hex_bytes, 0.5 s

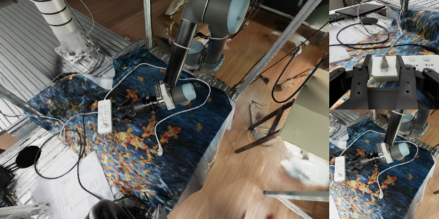R -217 634 318, -93 33 -18, -18 1 98, 39. Camera 761, 3 87 49, 100 -4 0

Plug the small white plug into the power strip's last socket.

8007FE8098008008008C1
